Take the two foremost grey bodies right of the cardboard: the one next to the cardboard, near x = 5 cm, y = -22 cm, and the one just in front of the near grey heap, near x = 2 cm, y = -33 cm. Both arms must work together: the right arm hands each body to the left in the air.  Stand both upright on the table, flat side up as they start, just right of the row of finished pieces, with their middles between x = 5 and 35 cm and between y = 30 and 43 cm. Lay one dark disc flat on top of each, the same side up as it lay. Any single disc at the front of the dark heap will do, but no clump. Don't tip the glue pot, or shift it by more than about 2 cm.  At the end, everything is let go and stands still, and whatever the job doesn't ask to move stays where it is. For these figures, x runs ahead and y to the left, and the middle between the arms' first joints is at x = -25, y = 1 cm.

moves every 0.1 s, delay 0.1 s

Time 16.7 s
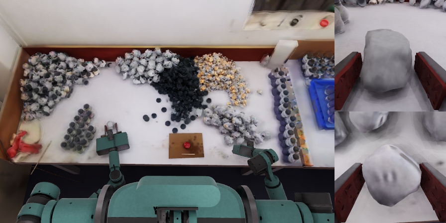C567 R587786319491596528596515478046e608757239 L423787357478530593597500523055e396757230

R500500500500500500460
R500500500500500500460
R500500500500500500460
hold
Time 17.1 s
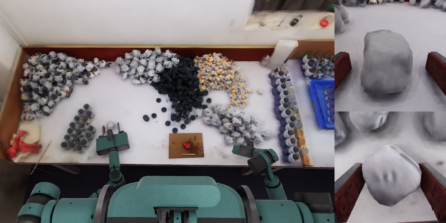C567 R587786319491596528596515478045e608757239 L423787357478530593597500523068e396757230

R501495499 L500496499
R501489497 L500492499
R501487496 L500490499
R501488497 L501490499
R501488497 L500491499
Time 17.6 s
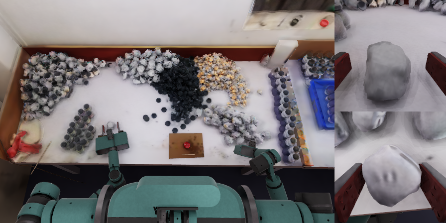C567 R588782317492596528596515478045e608757240 L423784357478530593597501522068e396757230

R501488496 L500491498
R501488496 L501491498
R501488497 L501491499
R501488497 L500491499
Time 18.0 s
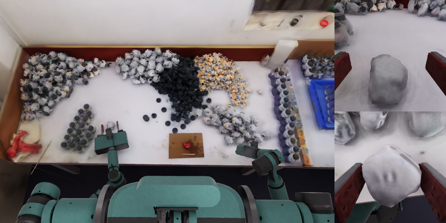C567 R589777316492596528596515478045e607757243 L423780356478530593597501522068e397757228

R501488497 L500491499
R501488497 L500491499
R501487497 L500490499
R500493498 L500495499
